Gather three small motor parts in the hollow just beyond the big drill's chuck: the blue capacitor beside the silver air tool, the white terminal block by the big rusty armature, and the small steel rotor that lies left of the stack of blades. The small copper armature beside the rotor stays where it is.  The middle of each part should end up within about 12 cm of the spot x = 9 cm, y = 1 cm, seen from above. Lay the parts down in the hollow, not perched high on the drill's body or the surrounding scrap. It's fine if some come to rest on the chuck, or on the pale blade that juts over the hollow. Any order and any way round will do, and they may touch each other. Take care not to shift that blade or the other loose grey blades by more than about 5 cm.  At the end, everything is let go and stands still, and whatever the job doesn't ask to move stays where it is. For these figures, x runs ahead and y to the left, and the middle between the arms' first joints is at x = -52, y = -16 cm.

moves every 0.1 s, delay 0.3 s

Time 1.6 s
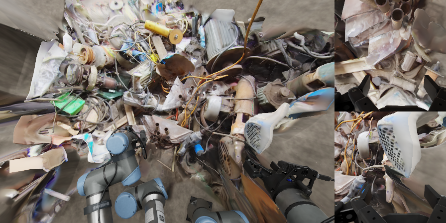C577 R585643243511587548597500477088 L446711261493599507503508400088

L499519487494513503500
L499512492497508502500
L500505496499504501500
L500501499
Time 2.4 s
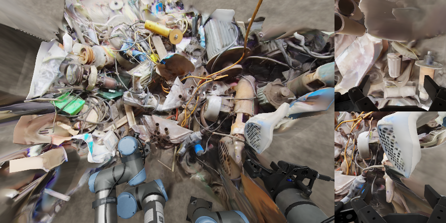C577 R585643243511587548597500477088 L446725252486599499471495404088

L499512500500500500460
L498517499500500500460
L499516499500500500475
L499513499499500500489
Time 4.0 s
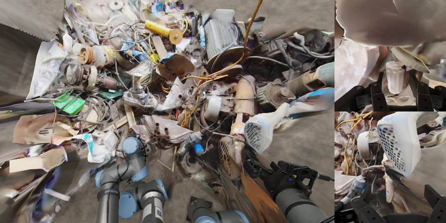C577 R585643243511587548597500477088 L445740252486599498471494405045

L500503499
hold
hold
L500500500500500500460
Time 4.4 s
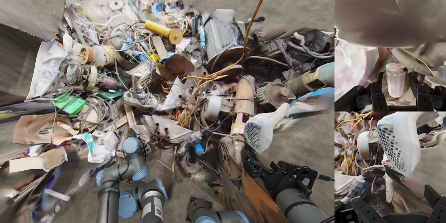C577 R585643243511587548597500477088 L444742252486599498471494405045

L500500500500500500460
L500499500500500500460
L500499500500500500465
L500499500500500500465
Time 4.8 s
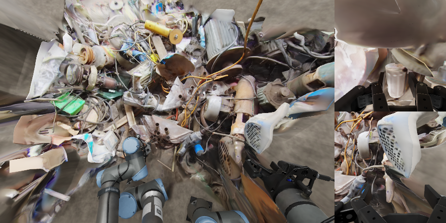C577 R585643243511587548597500477088 L444742252486599498471494405039

L500499501500500500465
L498498502
L497498503
L498493503
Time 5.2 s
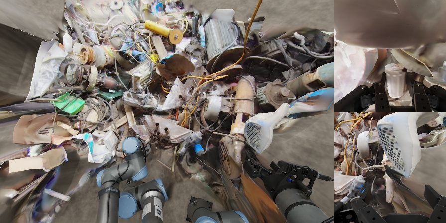C577 R585643243511587548597500477088 L445742251486599498471494405035

L500488502
L501483501
L502483500
L502483500
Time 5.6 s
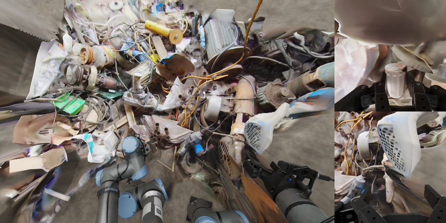C577 R585643243511587548597500477088 L444740252486599498471494405035

L502483501
L501487501
L500493501
L500498500
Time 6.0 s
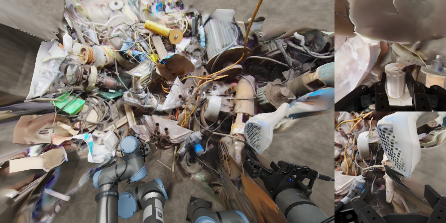C577 R585643243511587548597500477088 L444734252486599498471494405035

hold
hold
L501495505
L505483519502500500490
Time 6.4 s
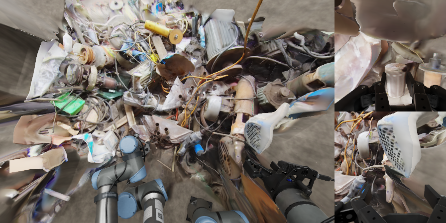C577 R585643243511587548597500477088 L445732252486599498471494405035

L513466538504500500490
L523450554506501499490
L534438564507501499490
L545431568507501498490
L556427568507500497490
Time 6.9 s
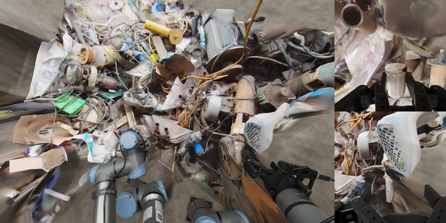C577 R585643243511587548597500477088 L447724261486599501471497404035

L563429561507501496490
L565434551507501496490
L561443539505501497490
L550456527504500497490
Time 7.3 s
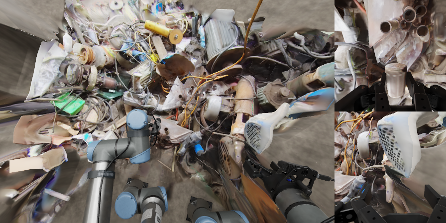C577 R585643243511587548597500477088 L464698287488599510470507405035

L533473515
L514489506
L504497502
hold
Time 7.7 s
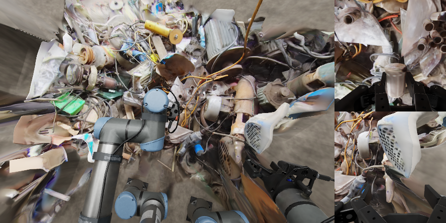C577 R585643243511587548597500477088 L484678301492598517469514406035

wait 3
L501505506
L503518522501500499490
L505536543503501497490
L506553558504501496490
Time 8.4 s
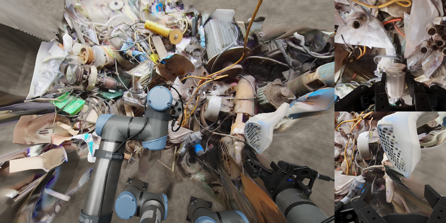C577 R585643243511587548597500477088 L486677302493598518469515406035

L506565564504501496490
L505570562503501496490
L504569554503501496490
L502558541503501497490
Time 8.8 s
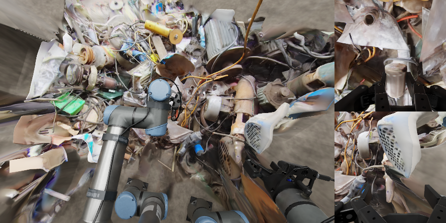C577 R585643243511587548597500477088 L488690318496598522469519407035

L501538526
L500518511
L500505503
hold
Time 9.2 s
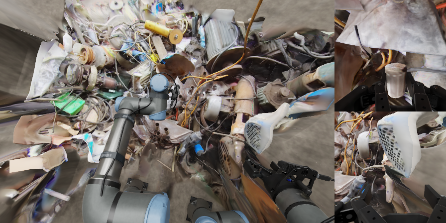C577 R585643243511587548597500477088 L489713337501597526469525408035

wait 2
L499506500
L499512500
L500517499
L500517499
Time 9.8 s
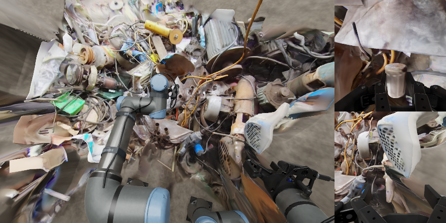C577 R585643243511587548597500477088 L488716339501597526469525408035

L500517499
L500516499
L500511499
L500508499
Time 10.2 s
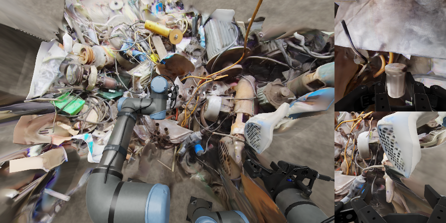C577 R585643243511587548597500477088 L488722339501597526469525408035

L500507500
L500508500
L500507499
L500504499500500500514
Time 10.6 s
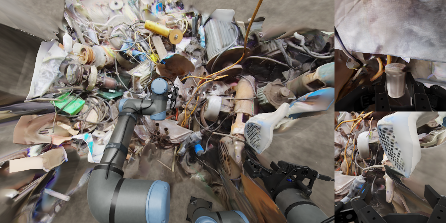C577 R585643243511587548597500477088 L488725339501597526469525408035

L500502499500500500510
L500501499500500500510
hold
L500495499
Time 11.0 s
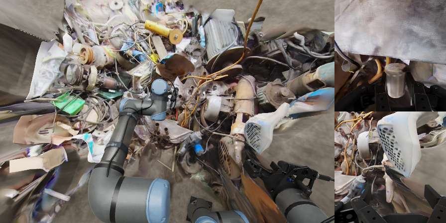C577 R585643243511587548597500477088 L488727339501596526469525408038

L500488500
L500483500
L500482500
L500482500
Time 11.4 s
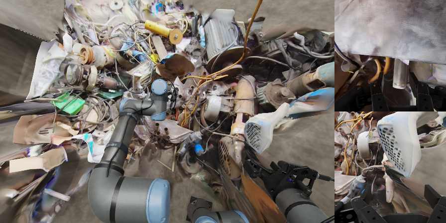C577 R585643243511587548597500477088 L488727338501597526469525408045

L500486500
L500492500
L500497500
hold
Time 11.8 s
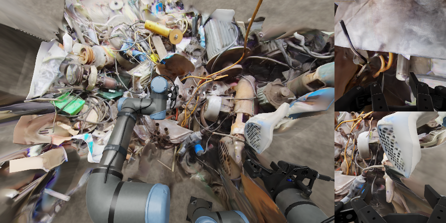C577 R585643243511587548597500477088 L488721338501597526469525408045

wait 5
L495491501501501501500
L482466502503504503500
L462432501506508507500
L445402495508511510500
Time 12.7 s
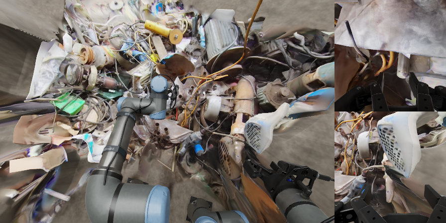C577 R585643243511587548597500477088 L488719338501597526469525408045

L435385484509513513500
L433378472509514515500
L436383460508514517500
L445396454506512516500
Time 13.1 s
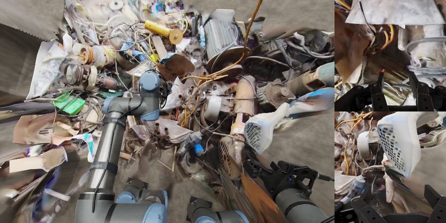C577 R585643243511587548597500477088 L474693337495594533457528414045

L458420456504509513500
L474450470503505508500
L489479486501502504500
L497495497
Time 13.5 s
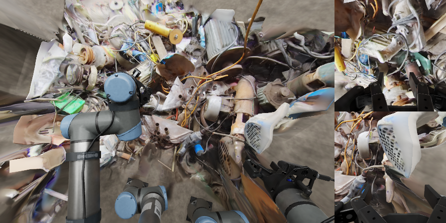C577 R585643243511587548597500477088 L452652322483588543438524425045

hold
hold
hold
hold
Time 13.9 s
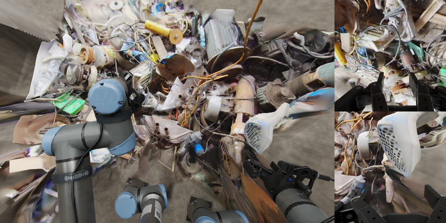C577 R585643243511587548597500477088 L448642316479587545435522428045

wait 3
R490505505497495499500
R463516515491483497500
R430528523483468494500
R408535522478458491500
R411533513479459490500
R436523505486471493500
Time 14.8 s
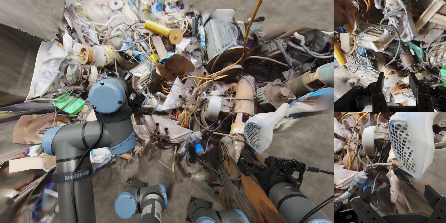C577 R577647246508590543599496490088 L448643317479587545434522428045

R470510501494487497500
R492502500498497499500
hold
hold
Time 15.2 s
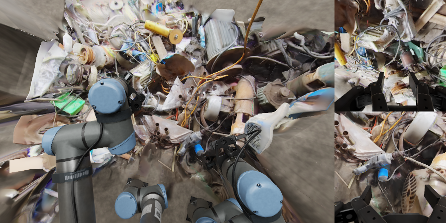C577 R549657250503597524593488535088 L448643317479587545434522428045

hold
hold
R499507501
R497528502
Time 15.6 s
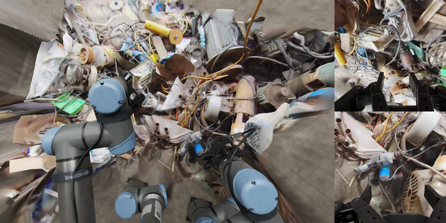C577 R548658249503597523592488537088 L447643317479587545434522428045

R495556502
R494580499
R496592493
R500596485
R503589480
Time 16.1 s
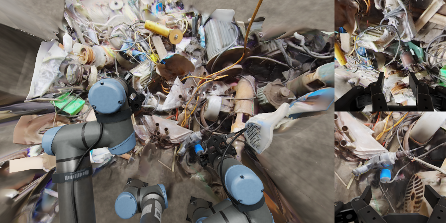C577 R547671250503597523592488537088 L447643317479587545434522428045

R505572479
R504546485
R502520492
R500505498
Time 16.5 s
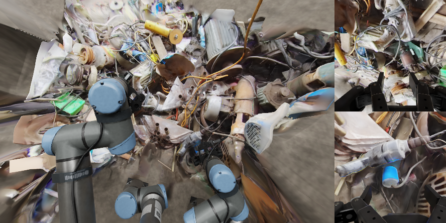C577 R547704245503597523592488537088 L447643317479587545434522428045

hold
hold
hold
R501506501500500500474
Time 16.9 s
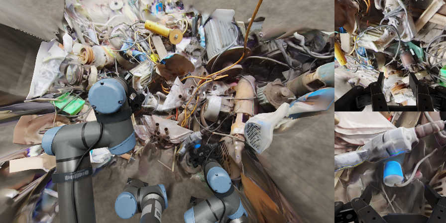C577 R547712242503597523592488537088 L447643317479587545434522428045

R501512501500499500474
R501517502500499500475
R500517502500499500490
R500514502
R500514501
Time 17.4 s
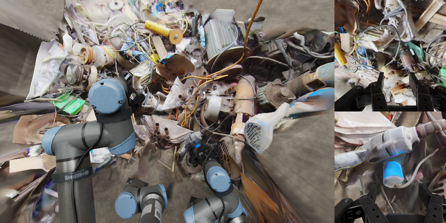C577 R548715243503597523592488537067 L447643317479587545434522428045

R500515501
R500517502
R500516502499499500500
R500514501
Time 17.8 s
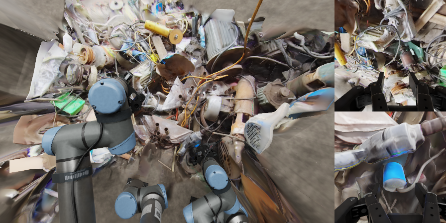C577 R547720243503597524592488538062 L447643317479587545434522428045

R500510501
R500508501
R501507501
R501508500
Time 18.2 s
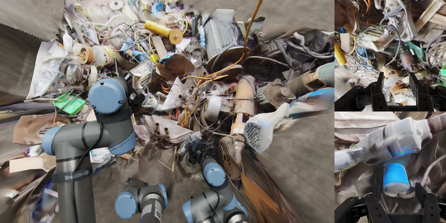C577 R547726244503597523592488539062 L447643317479587545434522428045

R501508500
R500508501
R500505500
R500502500
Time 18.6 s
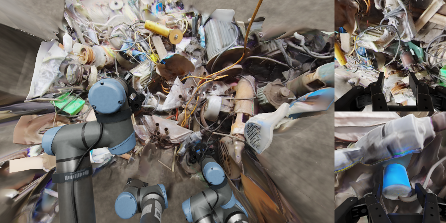C577 R548728245503597523592488539062 L447643317479587545434522428045

hold
hold
R500500500500500501460
R500500500500500501460
